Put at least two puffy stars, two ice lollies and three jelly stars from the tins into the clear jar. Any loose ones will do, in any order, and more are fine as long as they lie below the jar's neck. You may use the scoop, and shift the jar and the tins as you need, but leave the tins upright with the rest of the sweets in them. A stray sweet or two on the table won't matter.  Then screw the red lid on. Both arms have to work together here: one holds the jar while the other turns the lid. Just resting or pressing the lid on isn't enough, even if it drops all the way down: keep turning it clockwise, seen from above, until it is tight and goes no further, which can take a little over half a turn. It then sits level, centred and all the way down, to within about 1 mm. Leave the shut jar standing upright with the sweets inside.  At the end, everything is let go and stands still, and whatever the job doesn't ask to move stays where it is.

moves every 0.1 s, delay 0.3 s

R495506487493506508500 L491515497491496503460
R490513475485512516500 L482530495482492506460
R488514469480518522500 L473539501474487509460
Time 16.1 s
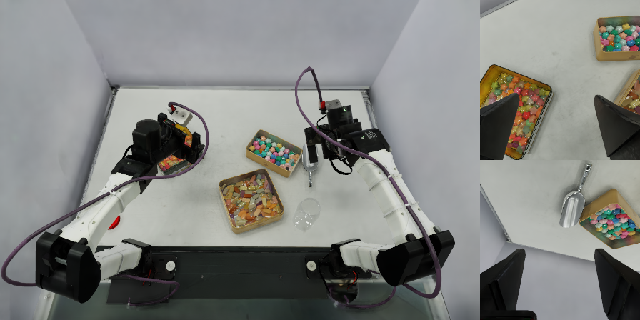C559 R570681368507579560402517489087 L464684381546538580586504448087

R489510470478522525500 L467538509470483510478
R491502474479526527500 L464531515470481511483
R491499475479527528500 L464529515470480511493
R490500474479527528500 L463529512470480511500
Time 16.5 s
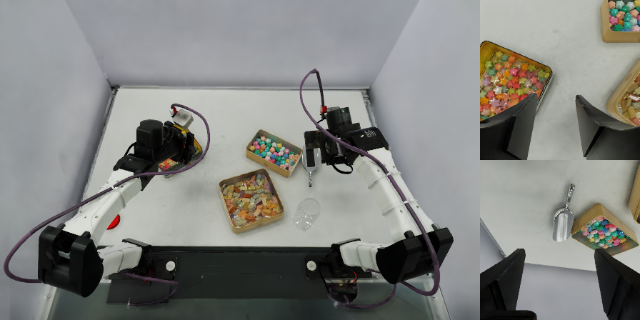C559 R568686362502588548400505496087 L460694380539554575588501453039

R489501473478526528500 L463531511469480511500
R488501473478525528500 L466529516472481510500
R488500474478525528500 L470526521476483508500
R488502473477525528500 L477527518480487506500
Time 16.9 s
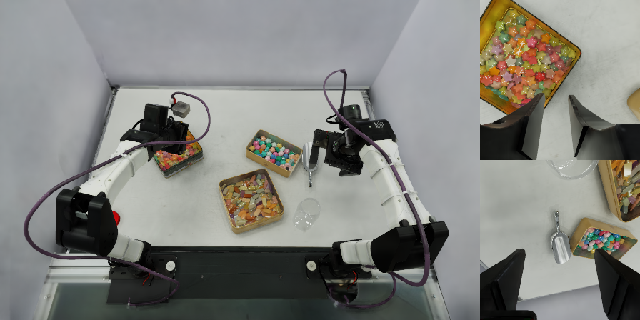C559 R567688355491595530404483523087 L450704386519577560595501469027

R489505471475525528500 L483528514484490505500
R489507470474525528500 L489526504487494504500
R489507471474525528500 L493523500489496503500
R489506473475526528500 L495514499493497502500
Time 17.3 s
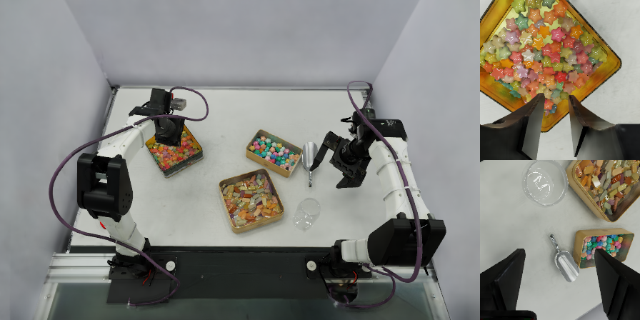C559 R566689349473595517419468550087 L443714394506591542598502482027

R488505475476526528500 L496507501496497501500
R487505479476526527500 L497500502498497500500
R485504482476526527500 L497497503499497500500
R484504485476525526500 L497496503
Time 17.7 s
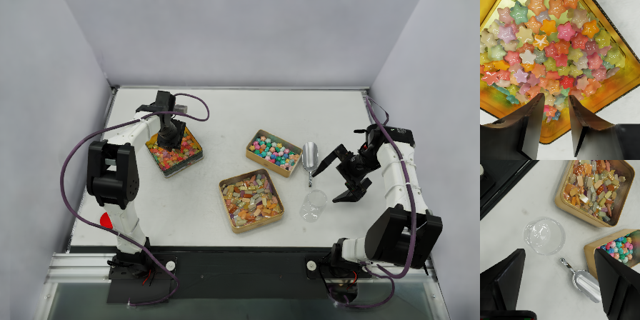C559 R566694342454589506443466575087 L441723393502595531599503483027

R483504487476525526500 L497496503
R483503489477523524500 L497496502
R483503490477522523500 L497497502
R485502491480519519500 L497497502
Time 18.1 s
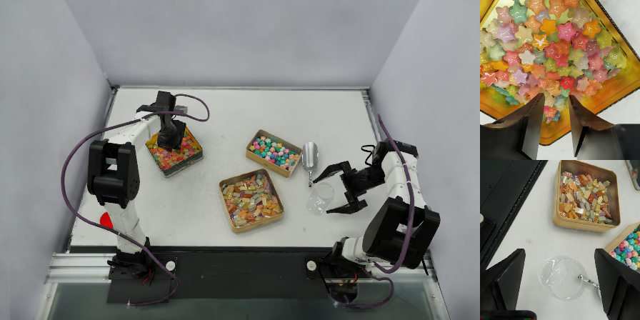C559 R563699336435576501474476593087 L441723393502595531599503484027

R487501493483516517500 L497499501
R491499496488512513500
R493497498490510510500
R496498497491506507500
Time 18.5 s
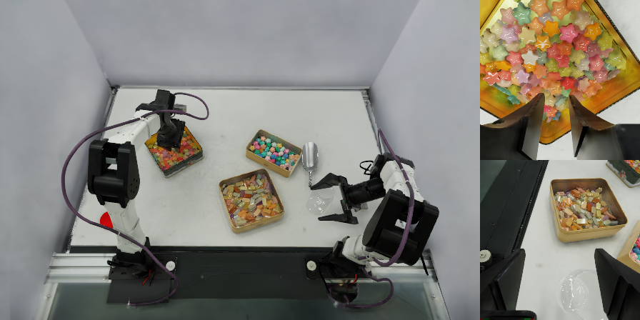C559 R559702332424565499491491599087 L441722394502595531599503486027

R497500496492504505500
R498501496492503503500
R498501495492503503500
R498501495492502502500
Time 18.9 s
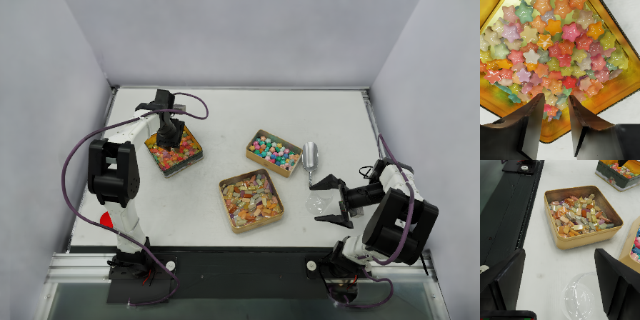C559 R558701332419559503499494600087 L440722394501595530599503486027

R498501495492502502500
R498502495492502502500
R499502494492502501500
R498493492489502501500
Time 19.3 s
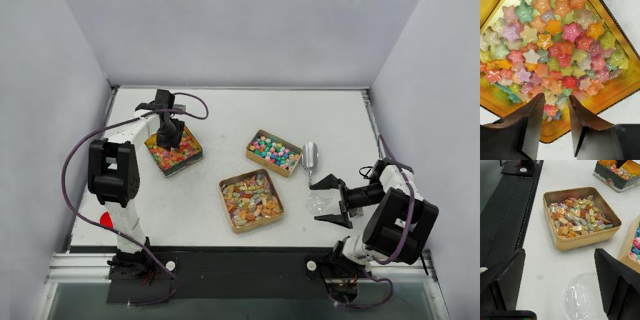C559 R558701332419558503500494600087 L440722394501595530599503486027

R497484489485502501500
R500475498489505499500
R504467508495507496500
R511469518500515497500
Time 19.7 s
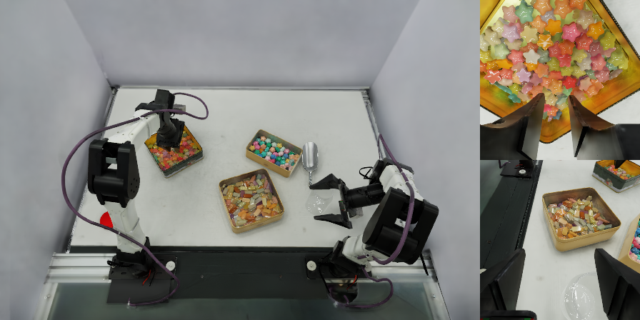C559 R557701332418558503501496600087 L440722394501595530599503486027

R516475523501523500500
R521486522499529503500
R523490525500532505500
R522497522503529504500
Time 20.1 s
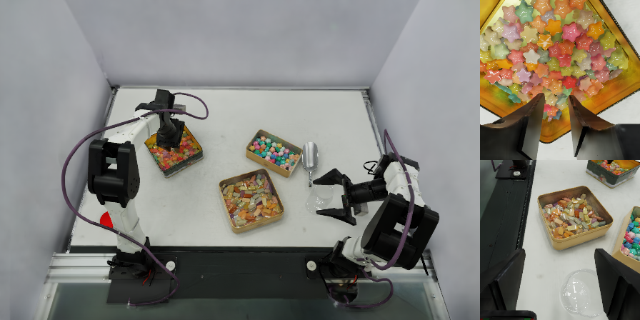C559 R560696335422561508509498600087 L440722394501595530599503486027

R519501519505525504500
R514507515504518504500
R509511512504512504500
R505511509502507504500
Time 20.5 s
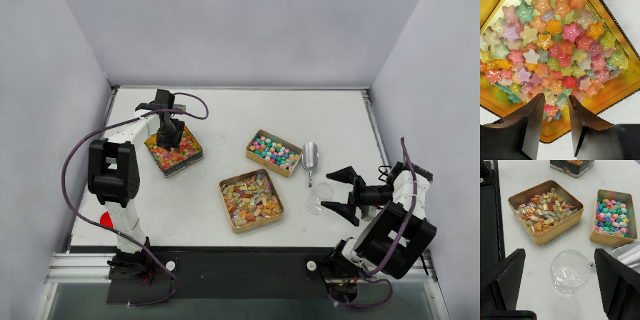C559 R566696340427562529536499593087 L440722394501595530599503486027

R502510507501504504500
R502505506501503504500
R501502504501503504500
R500498503502503504500
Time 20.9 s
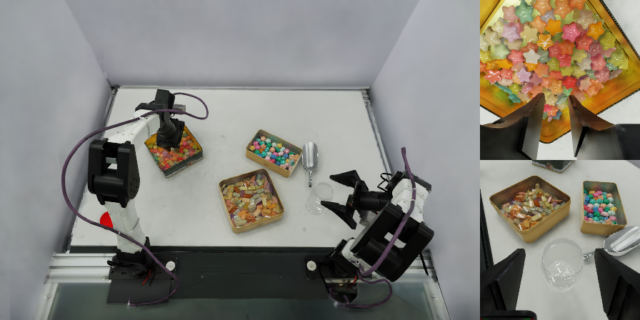C559 R569701342430561537546499589087 L440722394501595530599503486027

R500496503502503504500
R500494504502502504500
R500494504502502504500
R499493503502502504500
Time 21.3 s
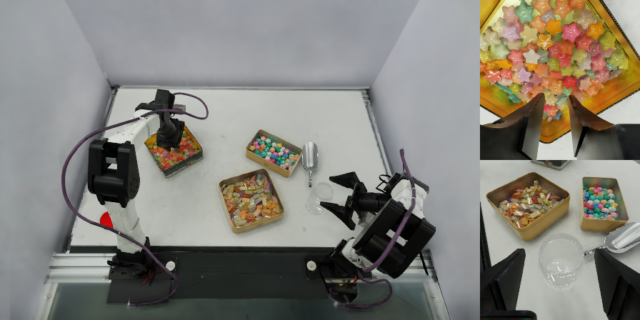C559 R569704342430561537547500588087 L440722394501595530599503486027

R499493503502502504500
R499493503502502503500
R499495502
R499497501
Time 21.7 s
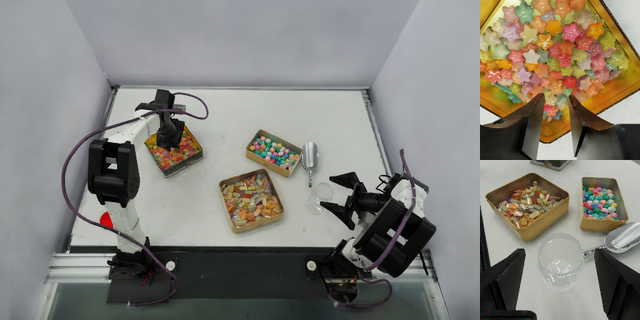C559 R569703342429560538547500588087 L440722394501595530599503486027

R500498500
hold
hold
hold
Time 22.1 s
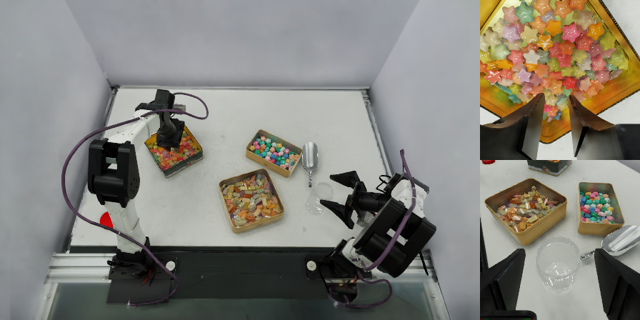C559 R569702343428557540549500587087 L440722394501595530599503486027

hold
R501507503501501498500 L499505497499499500500
R503514508503501497500 L497510494497499501500
R501522508503501497500 L497517492495499501500
R499527508503500497500 L496525490493499501500
R496528506502499499500 L496528489491499501500
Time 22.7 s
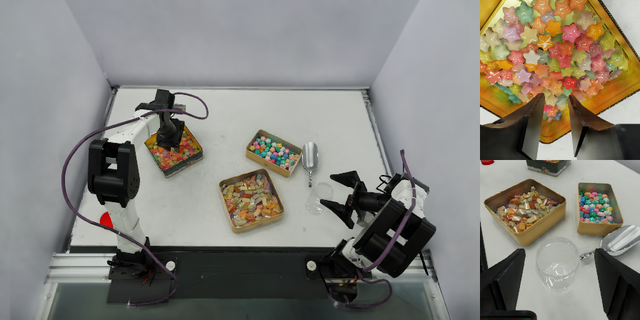C559 R569703343429557540549500587087 L440722394501595530599503486027

R494527505 L496528488491499501500
R494523504501498500500 L497524488492499501500
R494520503500498500500 L498519488493499501500
R495515503 L498514489495499501500
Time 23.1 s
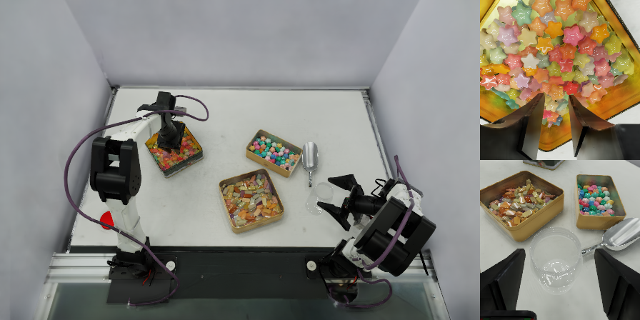C559 R569709344430558542551500586087 L440727394501596527599503486027

R495511502 L498511490496499501500
R497508501 L498509490496499501500
R498505501 L498509490496499501500
R498504501 L498509490496499501500
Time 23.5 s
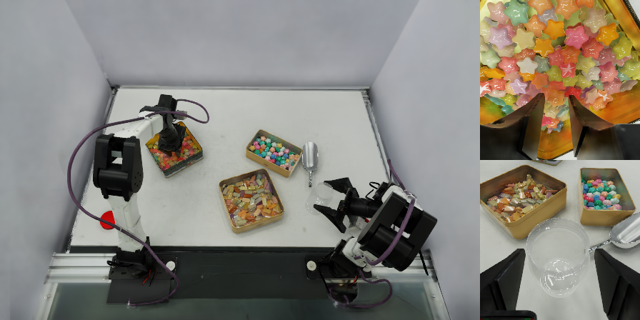C559 R567714344429558540550501586087 L440730393500597523599503486027

R498504501 L498509490496499501500
R498504501 L498509490496499501500
R498504501 L498509491496499501500
R498503501 L498509491496499500500
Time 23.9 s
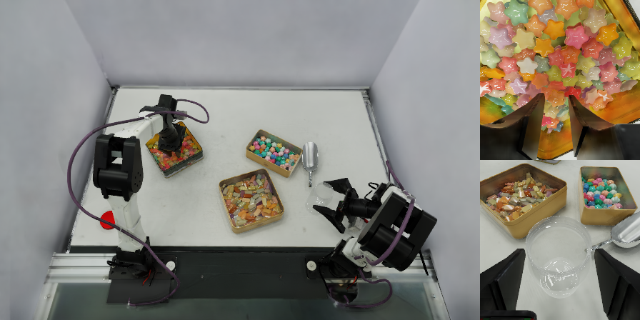C559 R567715344429558541550501586087 L440730393500597523599503487027

R498502501 L498509491496499500500
L499509491496499501500
L499509491496500501500
L499509491496499500500
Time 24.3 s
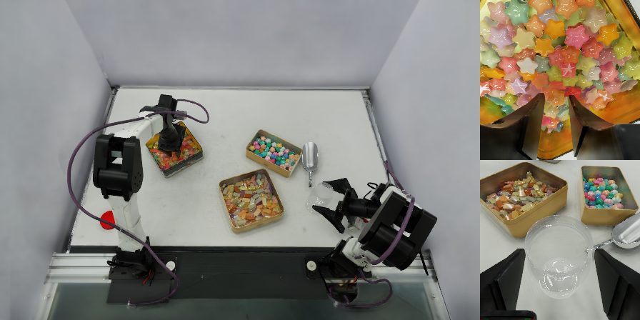C559 R566716344429558540549500587087 L440730393500597523599503487027

R500500500499500501460 L499508491496499500487
R500500500499500501460 L499509491496500500487
R500500500499500501460 L499508491496500500491
R500500499500500500460 L499506493
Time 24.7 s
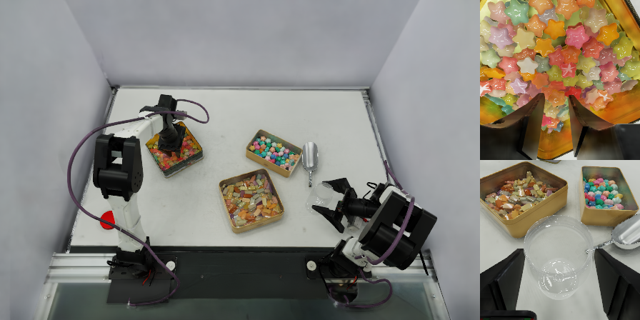C559 R566716344429558540549500587081 L440730393500597523599503487025

R501500499500500499460 L499506493
R501500499500500499460 L499505493
L499494496501500500500
L500483498504500500500
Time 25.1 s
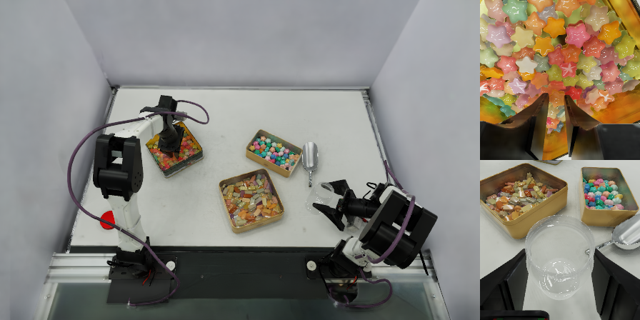C559 R566716344428557540549501587072 L440731392500597523599503487017

L500465501509500499500
L500447503514500498500
L501433505518500498500
L501425506521500497500
L501444503515500498500
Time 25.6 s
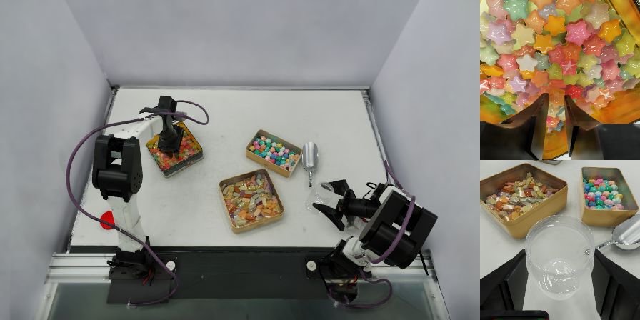C559 R566716344428557540549501587072 L439728392500597525599503487017

L501466501509500499500
L500484499503500499500
L500490499
L500490499
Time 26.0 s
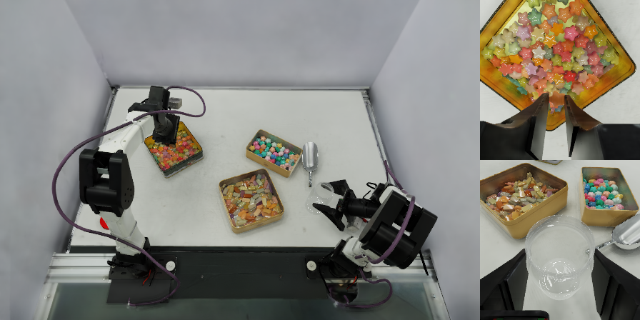C559 R566716344429557540549501587072 L440713394502591540599504487017

L501490500
L501490500
L500489501
L500489502503500500500
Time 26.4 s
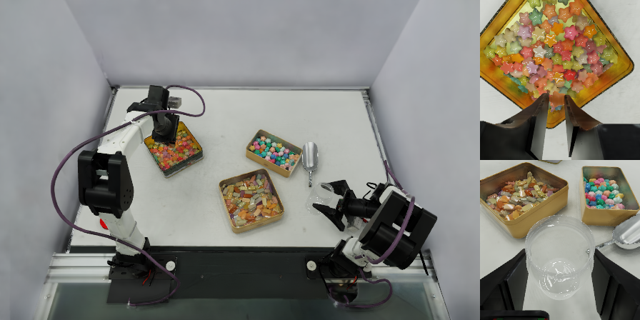C559 R566716344429558540549501587072 L440712394502591540599504487017

L500490503503500500500
L500491504503500500500
L501493504
L501496503
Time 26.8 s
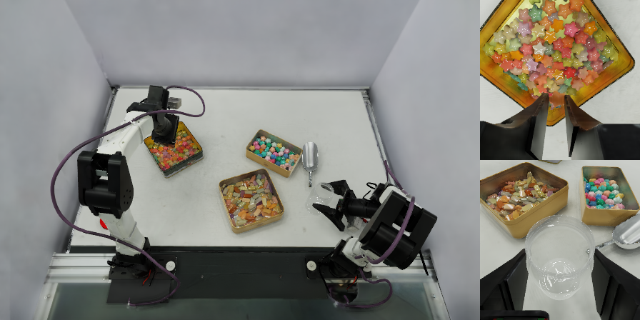C559 R566716344429558540549501587072 L439712393502592540599504487017

hold
hold
hold
R496491494495498500490 L506498499502499499500
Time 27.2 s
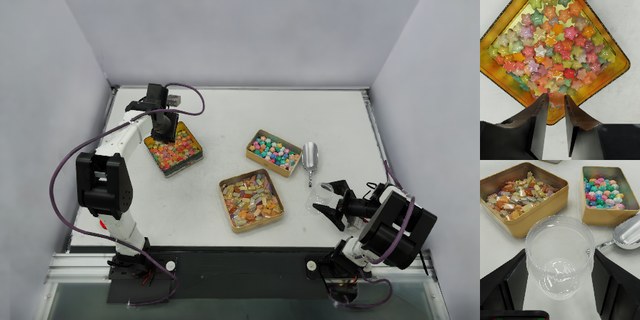C559 R566716344429558540549501587072 L440710394502591542599504487017

R492482487490496499490 L512496499503499498500
R496465492495493492490 L528491493505501497500
R501452501501491485490 L541489488506503497500
R507449514508491478490 L561488480507507497500
R509454520510491475490 L570488475507510497500
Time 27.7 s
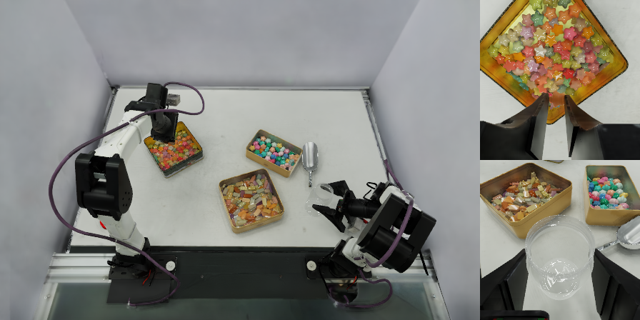C559 R565713342429560537547503588072 L440708394502590543599503489017

R505471523509490473490 L574488474508510497500
R502484526508489473490 L573488475508510497500
R498495528508488472490 L572488476508509497500
R499499533510488472490 L571488477508509497500
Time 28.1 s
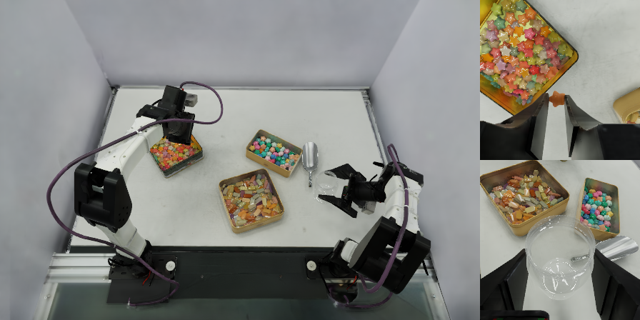C559 R566698347439571537534482592072 L459701388510586550598501479017

R499499537512489473490 L572485478509509496500
R498499539512489476490 L574479481511510495500
R497497536512491480490 L577475483512510494500
R497496534511493484490 L578477483512510495500
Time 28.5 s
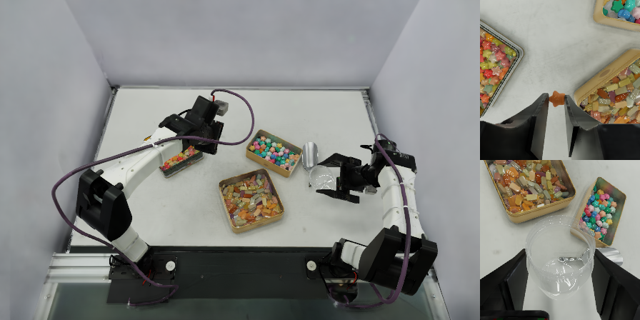C559 R563695350452582531510470595072 L481696377519583553594500465017

R499495529510496488490 L579483483511510496500
R500494526509498492490 L578488482510510498500
R502494522508500495490 L576490481509510498500
R503494520507501496490 L576489481509510498500
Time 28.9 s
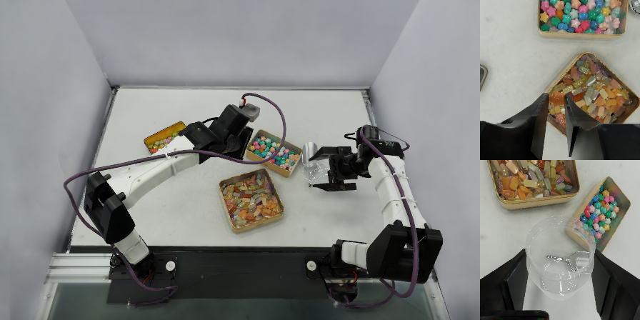C559 R559696356462588530492465593072 L505686369533575558588499452017

R503494519507501497490 L571490482508508497500
R502493519507501498490 L568493483507507498500
R502493519507501498490 L560500487506506498500
R502493519507501499490 L555505491505505498500
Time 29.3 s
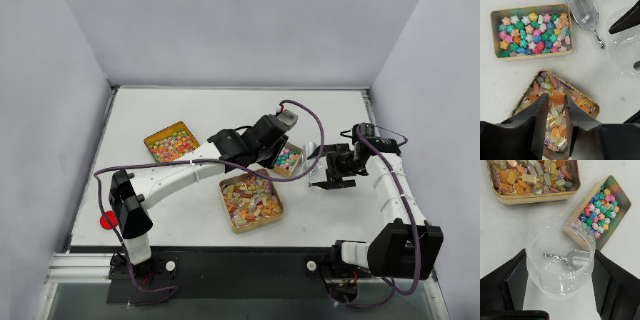C559 R559696357466589530488464593072 L532678360545566559579500439017

R501493517507501499490 L541518498503503500500
R501496512505501499490 L533526505
R500497506 L523530508
R500499503 L520528509501500502500
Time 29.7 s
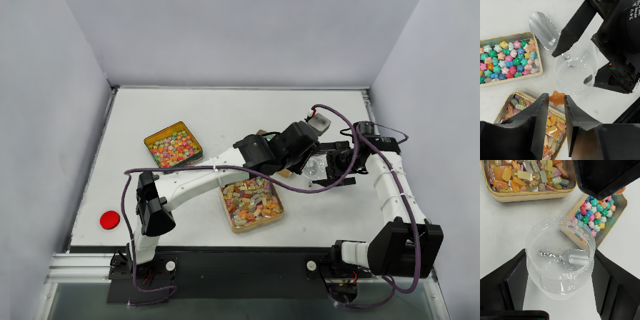C559 R560695359466588533488462591072 L547675356552561559575499434017

L517521508
L515517507
L513513506
L512511505
